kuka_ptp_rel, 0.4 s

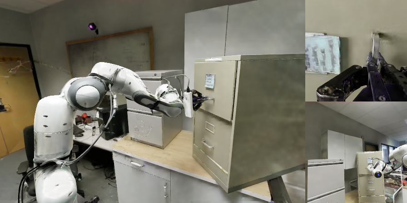R joints -17 9 -6 -102 -144 149 57, 720 -342 534, 76 -65 7, 5 -5 -100, 10. Camera -180 -548 744, 81 53 -24, 54 -84 -4

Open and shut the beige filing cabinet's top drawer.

PTP_REL {A1 0.75, A2 -9.73, A3 2.05, A4 -11.73, A5 1.92, A6 -3.36, A7 -1.71}
GRIP(0.0)
